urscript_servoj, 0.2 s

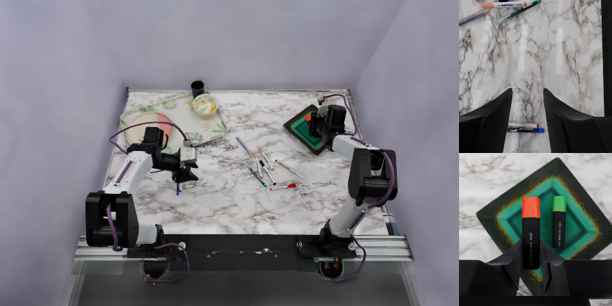R joints -3 103 59 9 -5 -4, 476 -315 85, 82 5 -57, 6 -100 0, 26. L joints -3 78 50 -48 59 74, 241 168 131, 8 -86 -50, -99 -10 1, 44. Camera -160 54 966, 50 -1 -87, 0 -100 1
servoj([-0.0578, 1.7933, 1.0286, 0.1564, -0.0940, -0.0686]) # right
rq_move(176) # right
servoj([-0.0441, 1.3654, 0.8749, -0.8392, 1.0349, 1.2869]) # left
rq_move(119) # left

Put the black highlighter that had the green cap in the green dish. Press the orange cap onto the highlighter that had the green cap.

servoj([-0.0632, 1.8410, 1.0403, 0.2522, -0.0741, -0.0466]) # right
rq_move(255) # right
servoj([-0.0442, 1.3655, 0.8705, -0.8395, 1.0286, 1.2875]) # left
rq_move(117) # left
